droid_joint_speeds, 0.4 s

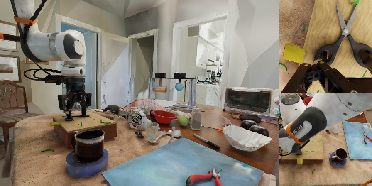R joints -17 8 45 -148 -19 152 120, 381 219 72, 0 -3 -100, 97 26 -1, 61. Camera 166 -401 233, 68 73 -9, 74 -68 3

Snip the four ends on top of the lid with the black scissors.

[0.01, 0.00, 0.00, 0.00, 0.01, -0.01, 0.00, 0.28]
